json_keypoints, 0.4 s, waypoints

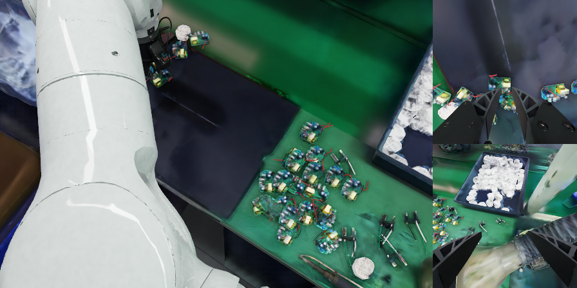R 357 -316 229, 53 14 -83, 25 -97 -1, 89. L 371 555 54, 0 0 -100, -97 26 0, 30. Camera 39 141 805, 31 20 -93, 55 -83 0
{"right": {"points": [292.7, -332.8, 328.6, 343.3, -262.9, 228.9, 370.3, -368.7, 228.3]}, "left": {"points": [370.3, 555.2, 174.4, 346.5, 561.4, 54.3, 394.9, 548.5, 54.5]}}

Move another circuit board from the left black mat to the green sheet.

{"left": {"points": [369.9, 555.5, 140.2, 346.1, 562.3, 20.1, 394.5, 548.5, 20.3]}}
